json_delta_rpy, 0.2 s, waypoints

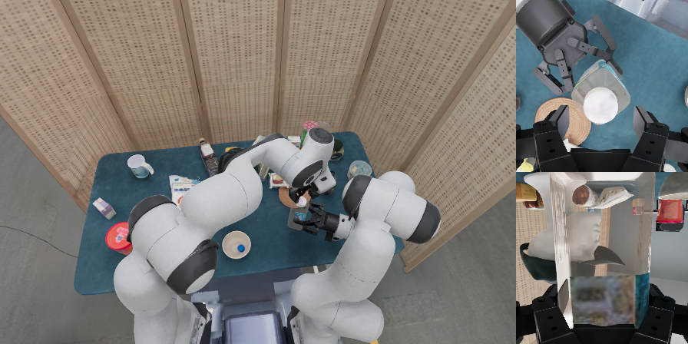R 382 -196 160, 31 95 0, -95 31 1, 61. L 379 -196 303, -1 1 -100, -52 85 1, 58. Camera -159 -26 1237, 57 0 -82, 1 -100 1

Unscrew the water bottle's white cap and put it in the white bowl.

{"right": {"position": {"x": 0.2, "y": -0.1, "z": -0.5}, "rotation": {"roll": -0.2, "pitch": 0.0, "yaw": 0.1}, "grip": 0.25}, "left": {"position": {"x": 2.7, "y": 0.9, "z": -26.1}, "rotation": {"roll": -0.1, "pitch": -0.8, "yaw": 0.0}}}
